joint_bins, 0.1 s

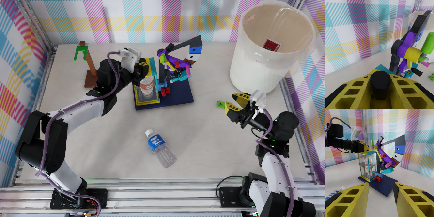R joints -17 50 15 40 -64 5, 269 -233 243, 69 72 3, 72 -69 0, 37. L joints -24 94 56 27 12 2, 448 71 238, 79 -58 -18, -59 -81 1, 24. Camera -166 -6 948, 50 1 -87, -1 -100 -1

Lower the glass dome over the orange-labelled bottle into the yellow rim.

128 128 128 128 128 128 101 128 128 128 128 127 128 174
